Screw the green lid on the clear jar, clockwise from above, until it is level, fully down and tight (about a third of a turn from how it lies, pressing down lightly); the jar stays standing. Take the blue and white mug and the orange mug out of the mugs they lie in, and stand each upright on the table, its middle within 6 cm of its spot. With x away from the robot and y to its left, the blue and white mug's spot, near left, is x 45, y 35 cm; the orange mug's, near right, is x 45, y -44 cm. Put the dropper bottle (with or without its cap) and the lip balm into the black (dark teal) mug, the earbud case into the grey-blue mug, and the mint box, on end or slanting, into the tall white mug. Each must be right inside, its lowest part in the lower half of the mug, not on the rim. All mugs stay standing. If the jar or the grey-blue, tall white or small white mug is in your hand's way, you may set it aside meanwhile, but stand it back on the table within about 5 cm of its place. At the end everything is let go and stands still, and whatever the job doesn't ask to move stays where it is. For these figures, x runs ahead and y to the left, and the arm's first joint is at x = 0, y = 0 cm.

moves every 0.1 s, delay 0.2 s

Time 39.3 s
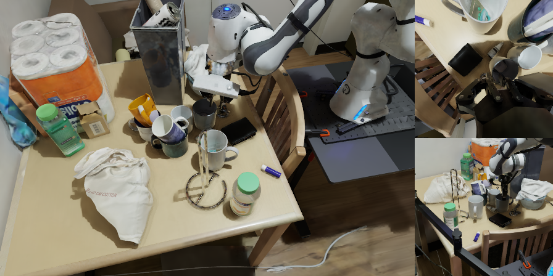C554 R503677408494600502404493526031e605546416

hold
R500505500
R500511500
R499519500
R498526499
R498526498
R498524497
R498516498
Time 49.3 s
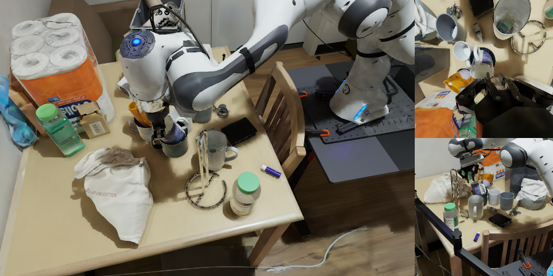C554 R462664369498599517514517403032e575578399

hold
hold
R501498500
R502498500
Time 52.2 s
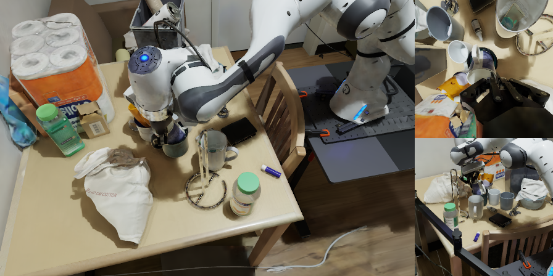C554 R463673370497598517514518403009e575578399

R501502499
R501502499
R500494498
R499487498
R498478497
R496468497
R496457497
R497449498500499501490
R508450498498499500490
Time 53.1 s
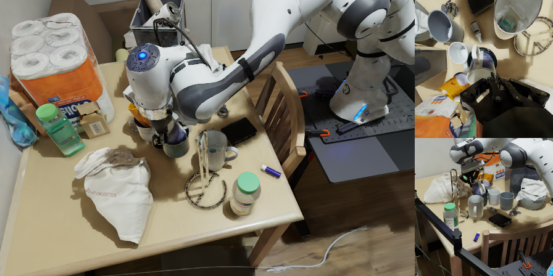C554 R463671370498599517513517402009e575578399

R519454498496499500490
R540456498492499499490
R558456499490500498490
R572459498490500499490
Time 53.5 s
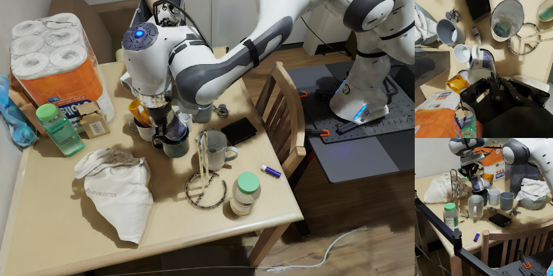C554 R466660368499599513512513402009e578572401

R581461497490499500490
R586471495493499501490
R589480494495499502490
R588487493498500503490
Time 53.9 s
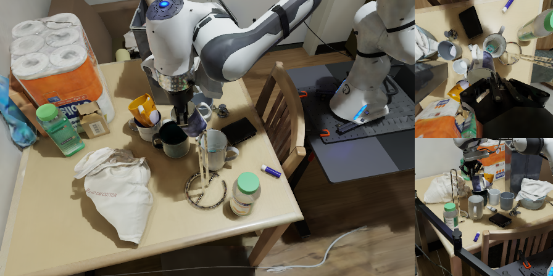C554 R483651365503600503511503401009e591558406

R587491491499500503490
R582495487499501505490
R576497484499501508490
R567503476500501512490
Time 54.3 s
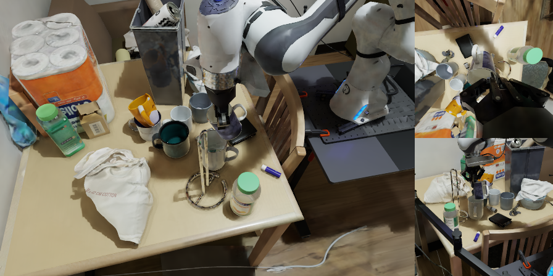C554 R510649360505600500512500401009e609546412

R561507469500500515490
R549513459499500518490
R539517451499500520490
R528521445498500521490
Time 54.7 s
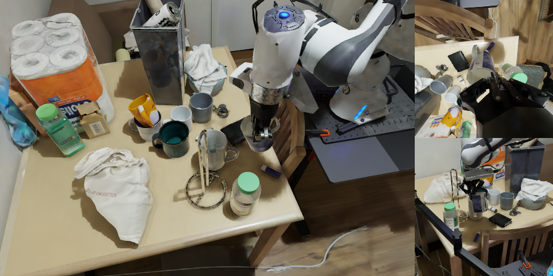C554 R533654351499600500511500401009e622541416

R520523439497500522490
R512524440497500521490
R507527441497500519490
R500530452497500514490
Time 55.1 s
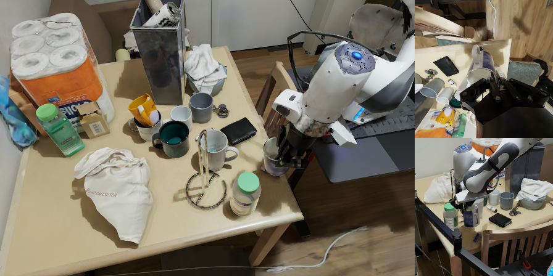C554 R546663336480598499511502401009e625540414

R494533460497500511490
R488527471497500507490
R483520477497500506490
R480508481498499505490
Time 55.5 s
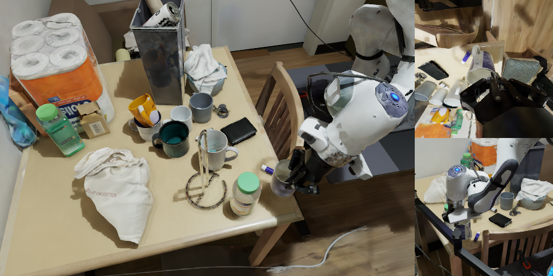C554 R552674325469595499510502401009e621543407

R479498483498499505490
R480492483498499505490
R482489483498499505490
R483489484498498505490
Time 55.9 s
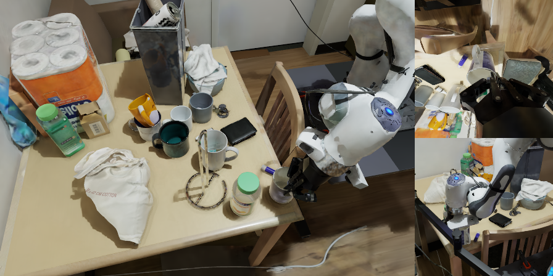C554 R552681324468595499509502400009e617545403

R483490485498498504490
R485493487499499503490
R490497491
R495500495
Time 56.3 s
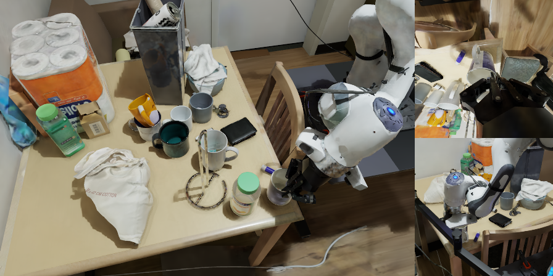C554 R550678322466594497510501400009e617545403

R499501499
hold
R501500502
R501499502
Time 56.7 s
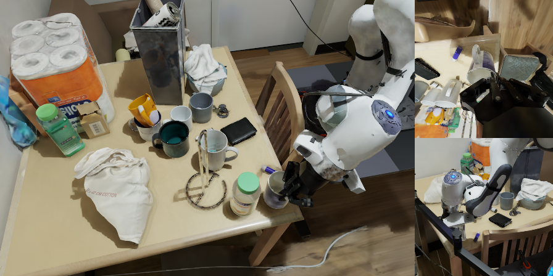C554 R547678319465593496510500401009e616546401

R501499502
R501499502
R501499502
R501499502
R501499502
R501499502
R501505503501496501490
R501510503502491501490
R501515503502490501490
R502519502502491500490
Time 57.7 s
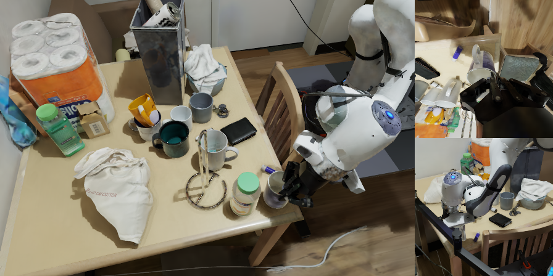C554 R547678320464593497512501401009e616546401

R502520500501493499490
R502519498500495498490
R501514496499496498490
R500509495498497499490
